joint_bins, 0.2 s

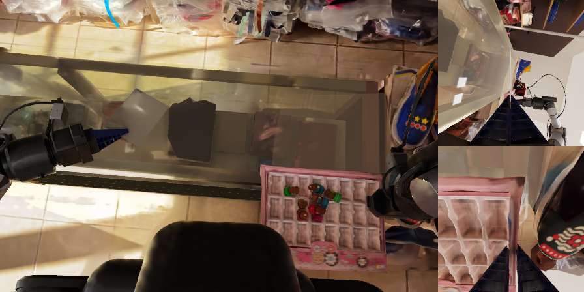R joints -49 -120 59 -131 -106 66 -62, 176 -391 45, -9 1 -100, -2 -100 -1, 12. L joints 8 80 -9 -108 162 46 96, 338 196 100, 42 -87 -25, 25 -16 95, 2. Camera 155 -24 875, 20 1 -98, 3 -100 0

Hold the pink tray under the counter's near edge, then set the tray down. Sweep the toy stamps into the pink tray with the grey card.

127 135 124 133 129 134 131 0 142 125 137 123 129 126 133 0
